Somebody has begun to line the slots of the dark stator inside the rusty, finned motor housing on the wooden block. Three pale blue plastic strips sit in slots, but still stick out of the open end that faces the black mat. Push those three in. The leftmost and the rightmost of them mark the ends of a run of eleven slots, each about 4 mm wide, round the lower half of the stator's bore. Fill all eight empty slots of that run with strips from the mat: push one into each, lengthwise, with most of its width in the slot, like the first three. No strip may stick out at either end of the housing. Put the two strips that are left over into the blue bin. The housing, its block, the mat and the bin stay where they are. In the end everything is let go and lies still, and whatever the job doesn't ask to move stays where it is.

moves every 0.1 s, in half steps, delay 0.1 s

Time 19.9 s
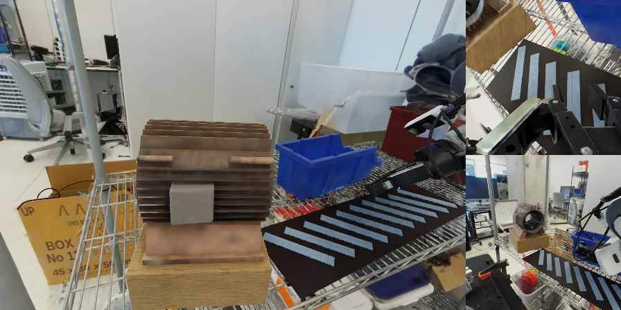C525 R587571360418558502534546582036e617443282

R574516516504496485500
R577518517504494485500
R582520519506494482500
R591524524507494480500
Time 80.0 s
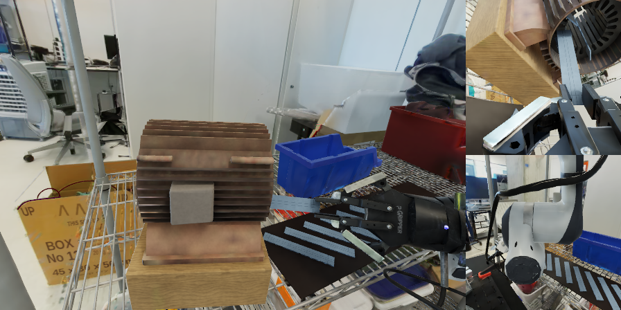C525 R541560328410518539505414551021e618433275

R493504499
R495504498
R496504500
hold
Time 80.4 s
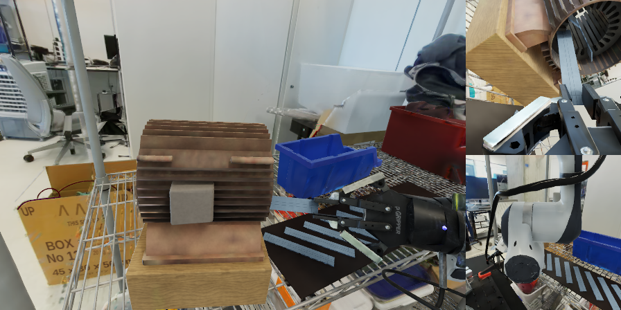C525 R540561328410518539505414551021e618433275

hold
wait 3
R503500503
hold
hold
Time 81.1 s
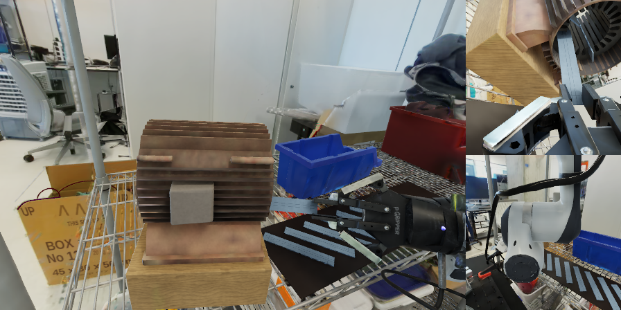C525 R540561328410519539504414551021e617433275

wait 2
R495498498
R488494497502500499490
R481492495
R476490495501500497490
R471488497500498496490
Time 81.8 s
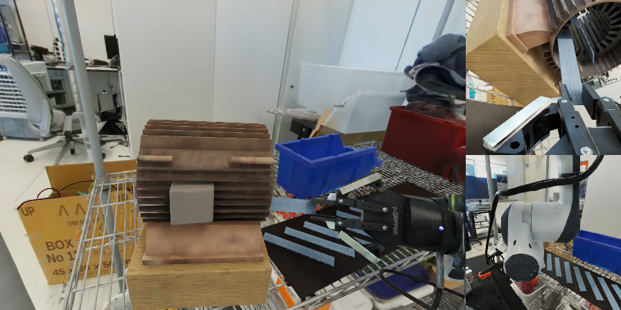C525 R538561328410519539504414551021e617433275

R469488498
R465484500
R464484498500498496490
R462484499499498494490
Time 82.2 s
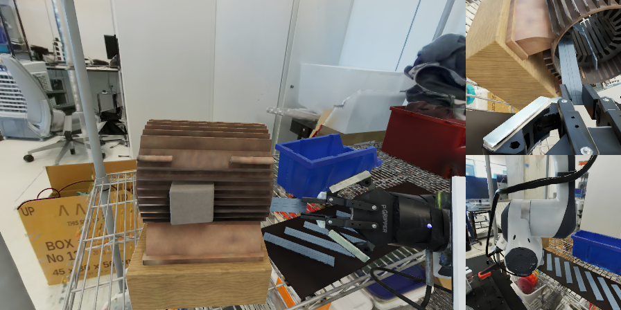C525 R534560327409520538502414550021e614433274

R462484499499498494490
R460486498499498494490
R460486498
R464488498500498496490
